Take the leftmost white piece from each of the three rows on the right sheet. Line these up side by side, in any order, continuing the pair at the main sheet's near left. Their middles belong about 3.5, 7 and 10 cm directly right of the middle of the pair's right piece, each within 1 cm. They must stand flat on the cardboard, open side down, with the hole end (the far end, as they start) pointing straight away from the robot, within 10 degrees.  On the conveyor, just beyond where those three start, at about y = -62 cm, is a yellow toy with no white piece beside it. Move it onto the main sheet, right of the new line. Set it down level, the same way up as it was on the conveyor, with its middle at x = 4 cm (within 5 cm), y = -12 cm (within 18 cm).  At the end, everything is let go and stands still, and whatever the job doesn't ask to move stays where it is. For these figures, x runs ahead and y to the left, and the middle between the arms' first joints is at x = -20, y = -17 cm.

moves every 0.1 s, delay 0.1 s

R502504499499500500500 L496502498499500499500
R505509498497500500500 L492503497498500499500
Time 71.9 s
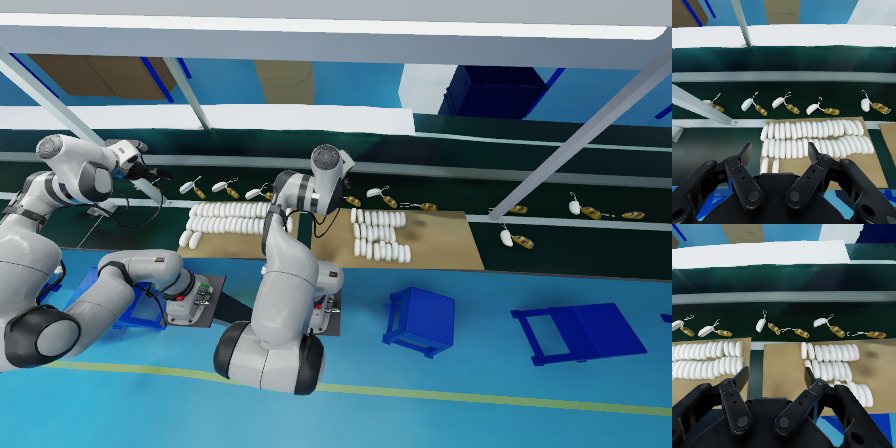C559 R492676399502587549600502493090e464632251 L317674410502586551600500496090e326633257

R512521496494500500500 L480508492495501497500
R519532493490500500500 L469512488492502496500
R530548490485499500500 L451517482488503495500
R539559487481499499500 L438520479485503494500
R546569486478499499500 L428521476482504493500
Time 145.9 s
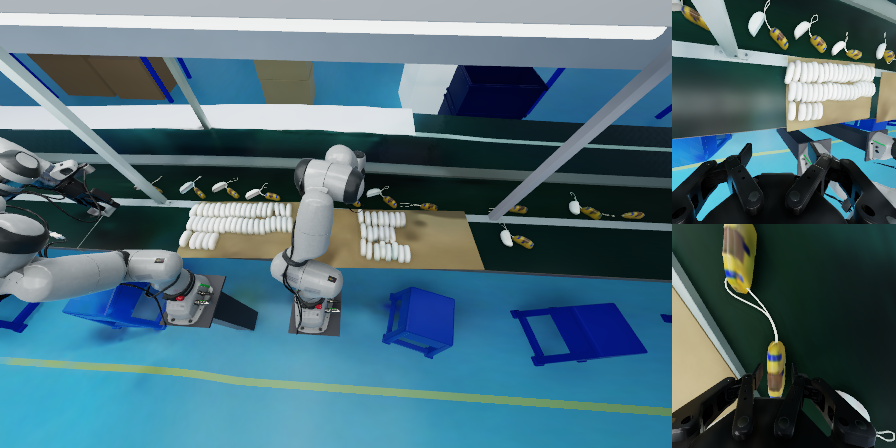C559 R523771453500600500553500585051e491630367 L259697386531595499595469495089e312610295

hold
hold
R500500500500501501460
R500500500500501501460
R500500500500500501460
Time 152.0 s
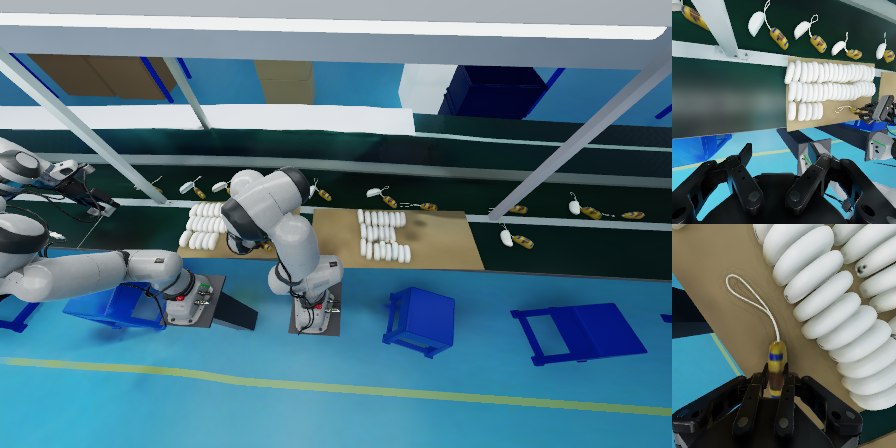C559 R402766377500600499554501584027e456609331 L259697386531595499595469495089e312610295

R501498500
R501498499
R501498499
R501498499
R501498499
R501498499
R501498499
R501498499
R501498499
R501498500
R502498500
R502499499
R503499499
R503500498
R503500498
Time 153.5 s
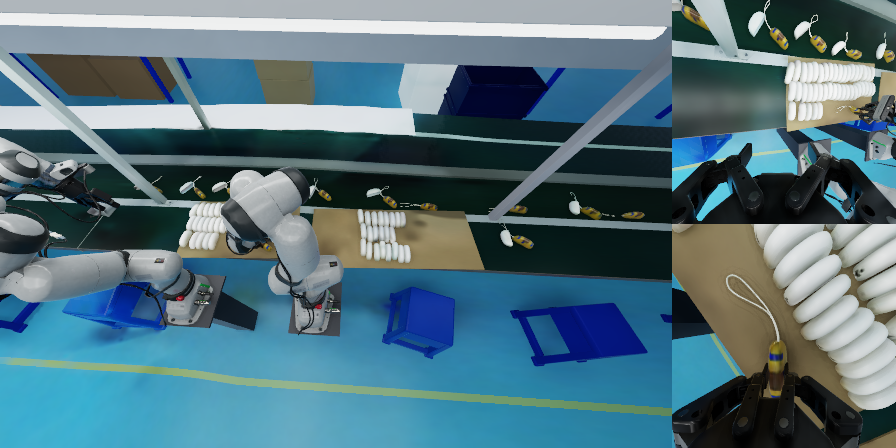C559 R402765377500600500553501585027e456609330 L259697386530595499595469495089e312610295

R502501498
hold
R500500499500500500523
R500500500500500500523
R499500500500500500523
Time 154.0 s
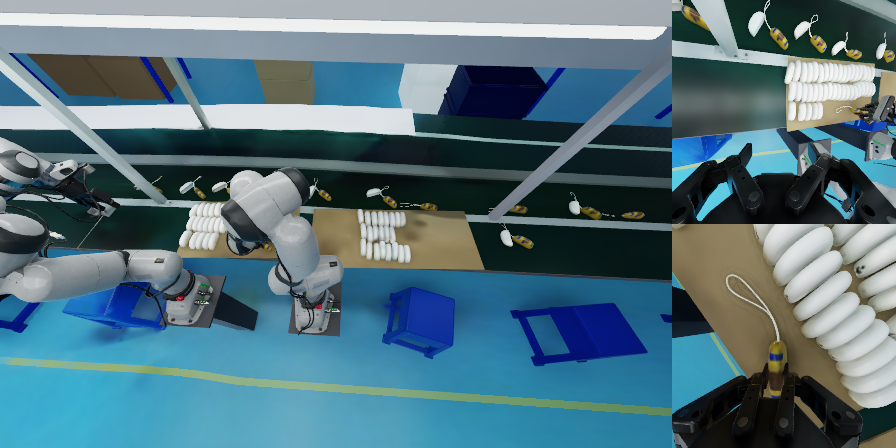C559 R403766376500600500553500585034e456609330 L259697386530595499595469495089e312610295

R499500500500500500515
hold
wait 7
R500496500
R500492500
R500481500
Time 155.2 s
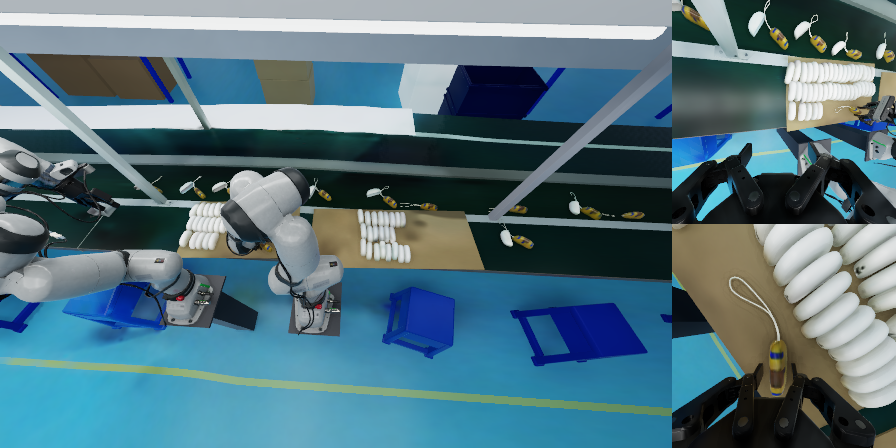C559 R403765376500600500554500584049e456608328 L259697386530595498595469495089e312610295

R500470500
R500460501500498500540
R500452502501498500540
R499451502501498501540
R498451501501498501526
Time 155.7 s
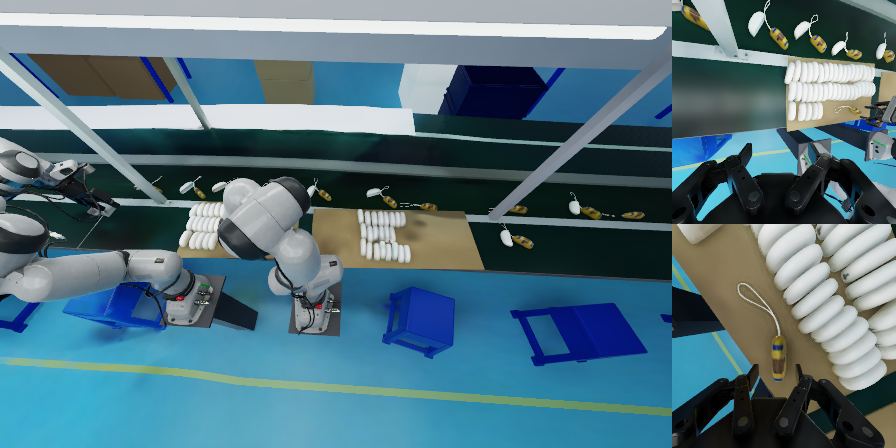C559 R403754376502600500554500584077e459606315 L259697386530595498595469495089e312610295

R497462501500498502513
R497471501
R496484501498499503500
R496492501498499503500
R495497501497499503500
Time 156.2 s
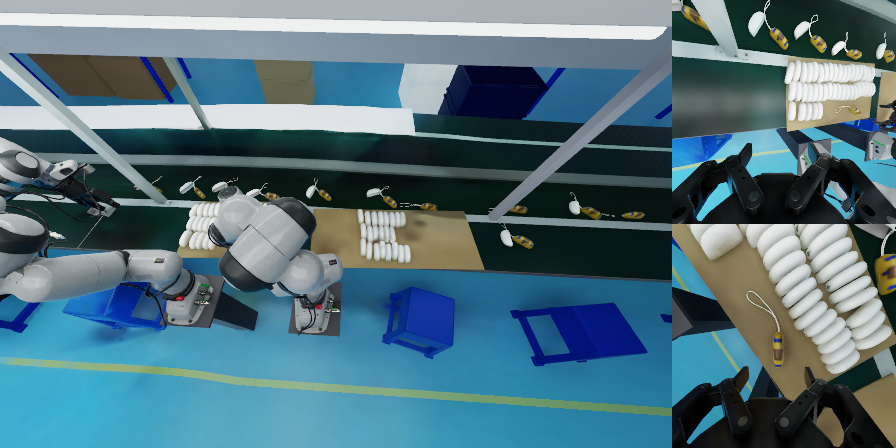C559 R404743376502600503554497584090e462606302 L259697386530595498595469495089e312610295

R495499501497498503500
R495499501497498503500
R495499501497498503500
R495499501497499502500
R495500500
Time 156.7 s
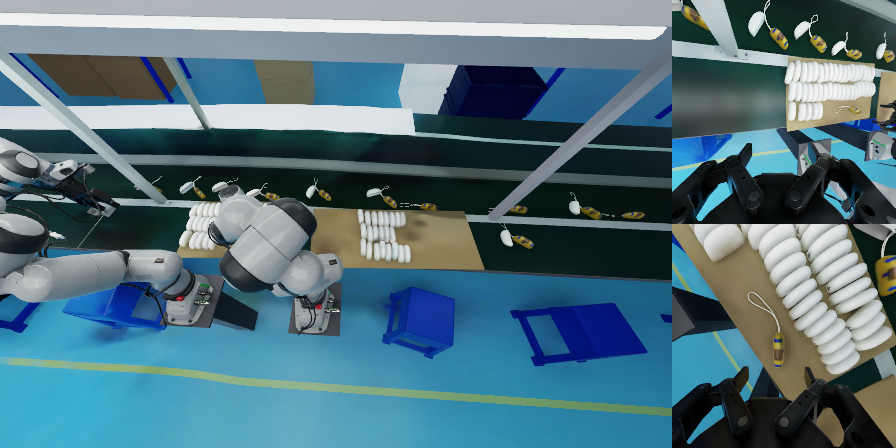C559 R404743377501600501554499584090e462606301 L259697386530595498595469495089e312610295

R495500500
R496501500
R497502500
R498503500
R499503500
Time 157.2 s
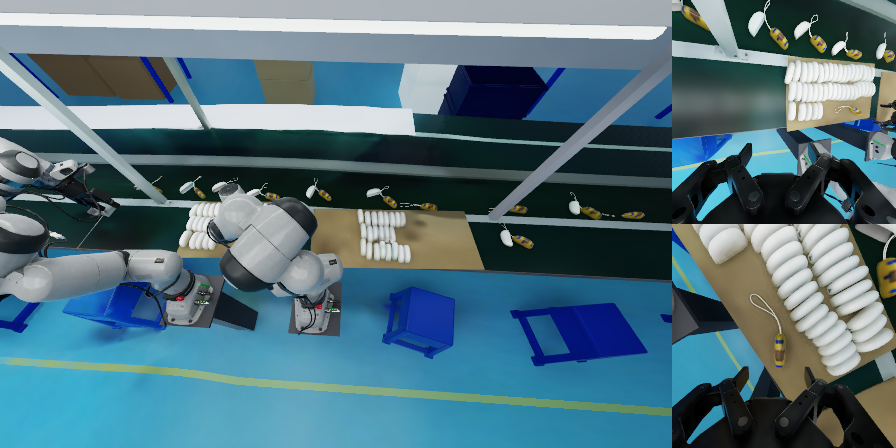C559 R403742376500600500553500585090e462606302 L259697386530595498595469495089e312610295

R499502500
hold
hold
hold
hold
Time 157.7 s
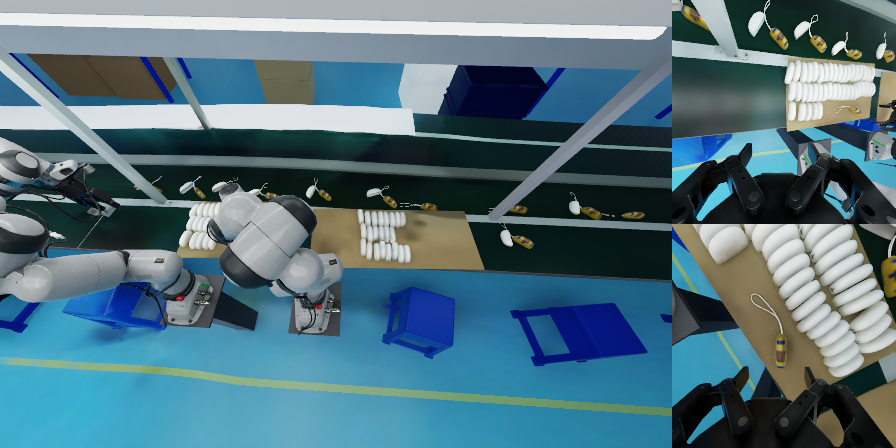C559 R402743376500600499553501585090e462606303 L259697386530595498595469495089e312610295

hold
hold
hold
hold
hold
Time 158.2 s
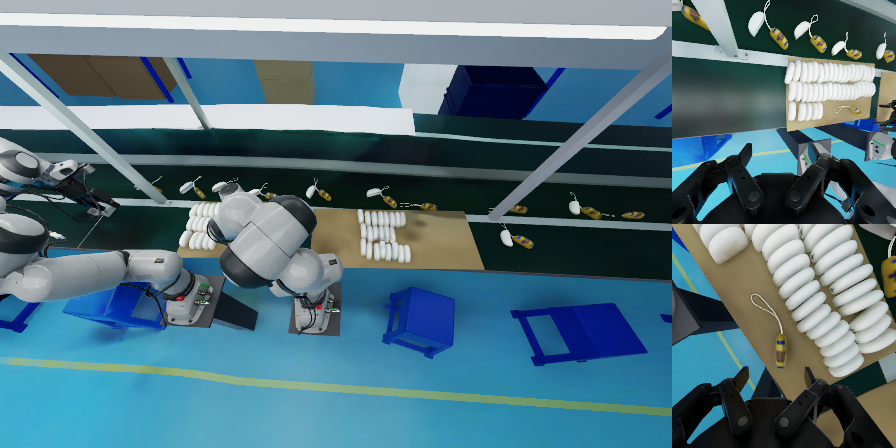C559 R402743376500600499553501585090e462606303 L259697386530595498595469495089e312610295

hold
hold
hold
hold
hold
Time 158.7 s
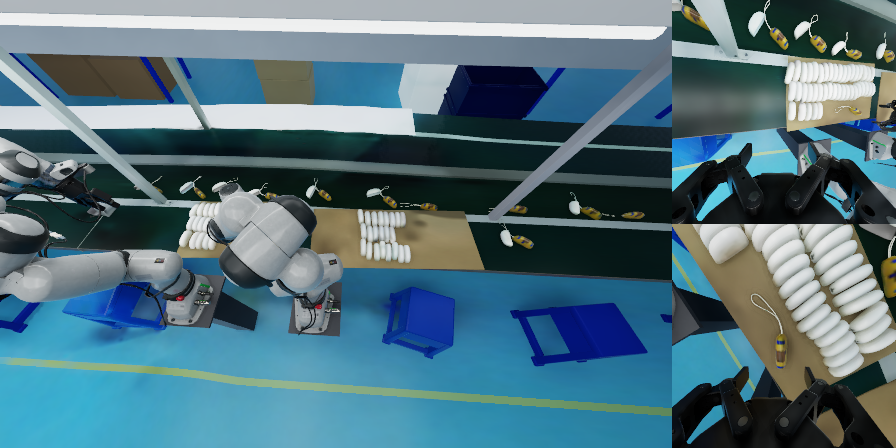C559 R402743376500600499553501585090e462606303 L259697386530595498595469495089e312610295

done
